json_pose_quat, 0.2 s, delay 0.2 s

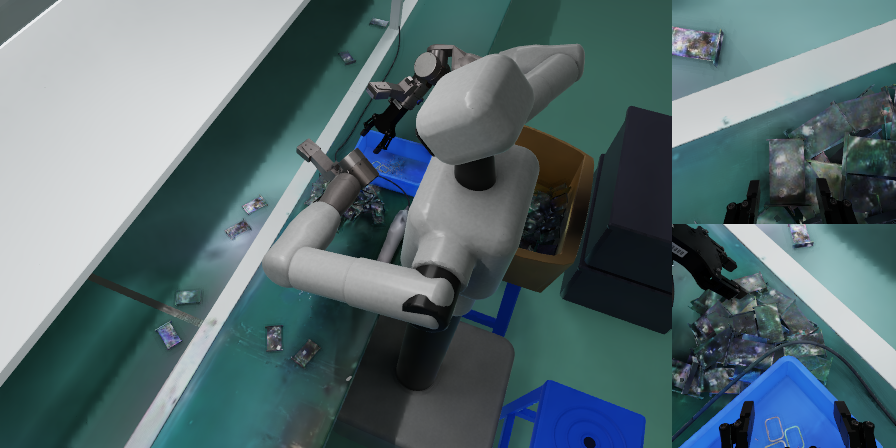R 316 -352 127, 43 52 -74, 77 -64 0, 70. L 380 -143 57, 45 -17 -88, -33 -94 1, 50. Camera -24 676 1236, 23 -53 -81, -92 -40 0
{"right": {"position": [0.316, -0.352, 0.127], "rotation": [0.154, -0.846, -0.394, -0.324], "gripper": 0.070}, "left": {"position": [0.380, -0.143, 0.057], "rotation": [0.047, 0.955, -0.162, 0.243], "gripper": 0.050}}

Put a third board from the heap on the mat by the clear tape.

{"left": {"position": [0.387, -0.145, 0.043], "rotation": [0.046, 0.956, -0.158, 0.242], "gripper": 0.007}}
